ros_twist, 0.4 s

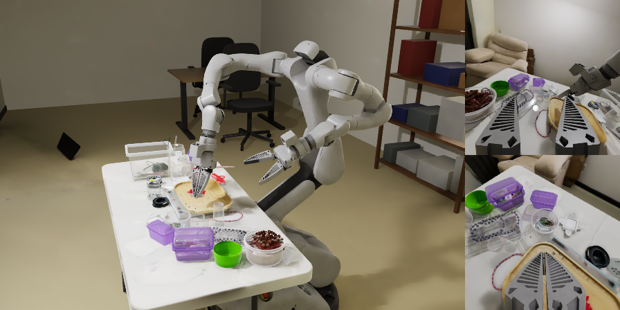R 550 119 95, 30 25 -92, 65 -76 1, 2. L 355 255 219, 93 -1 -37, 10 -95 29, 119. Camera 958 1691 856, -32 -88 -34, -94 34 0

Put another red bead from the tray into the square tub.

right_twist: {linear: {x: 0.027, y: 0.108, z: -0.030}, angular: {x: 0.10, y: -0.10, z: -0.03}}
right_gripper: {position: 0.000}
left_twist: {linear: {x: 0.000, y: 0.000, z: 0.000}, angular: {x: 0.00, y: 0.00, z: 0.00}}
left_gripper: {position: 0.119}
